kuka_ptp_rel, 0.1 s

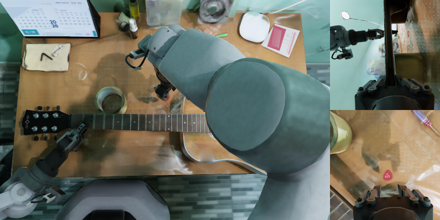R joints 40 71 -126 73 104 -40 -22, 498 -239 57, -7 -5 -100, 75 -67 -2, 39. L joints 45 -49 52 -86 45 21 -44, 413 -4 90, 77 -64 -1, -1 1 -100, 20. Camera 299 -193 869, 18 -4 -98, -1 -100 4

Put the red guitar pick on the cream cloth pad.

R: PTP_REL {A1 -0.63, A2 0.27, A3 0.02, A4 -0.56, A5 0.17, A6 0.23, A7 0.11}
R: GRIP(39.2)
L: GRIP(0.0)
